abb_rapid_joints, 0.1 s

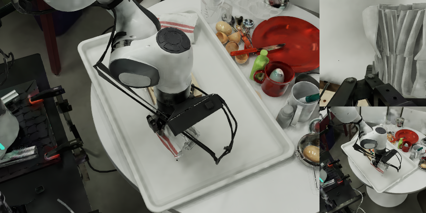R joints -13 14 -11 -139 7 153 -130, 454 -202 109, 1 0 -100, -98 -20 -1, 59. Camera 201 -725 1060, 22 52 -83, 92 -39 0
MoveAbsJ [-12.7,14.3,-10.9,-138.6,6.6,153.5,-130.0], vmax, fine, tool0;
g_MoveTo 58.8;

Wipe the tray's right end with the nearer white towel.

MoveAbsJ [-15.7,20.5,-11.2,-134.1,9.9,154.4,-130.7], vmax, fine, tool0;
g_MoveTo 25.4;
